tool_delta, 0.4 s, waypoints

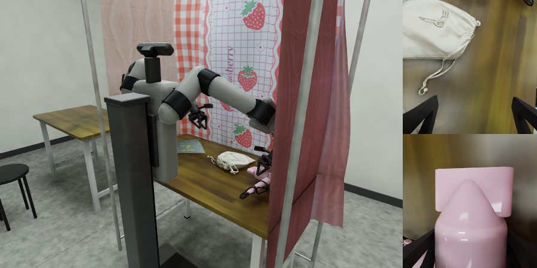R 297 591 1047, -48 87 -3, 69 40 60, 66. L 6 440 1319, 40 75 -53, -43 -35 -83, 75. Camera 651, 0 34 94, 100 0 0

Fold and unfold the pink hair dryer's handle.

R507489471501501502459 L506498502498504498501
